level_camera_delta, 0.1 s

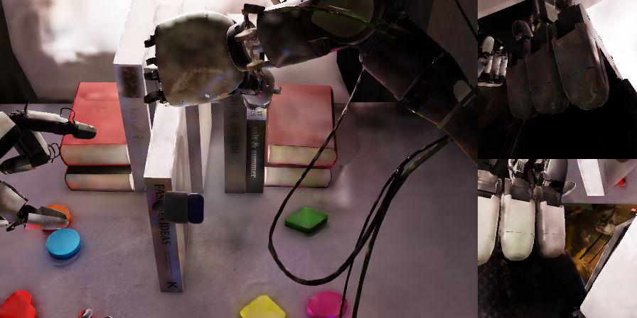R -30 483 589, 0 99 17, 100 0 -2, 71, tips 36 120 73, 40 25 80, 25 77 8, 41 75 -4, 54 73 -18. L -215 599 568, 97 5 -23, 23 -45 87, 96, tips 30 -133 79, 29 -9 84, 24 -73 13, 39 -71 1, 53 -71 -12. Camera 796, 0 71 71, 100 0 0

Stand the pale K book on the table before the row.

R517496496500500500506t500500500i500500500
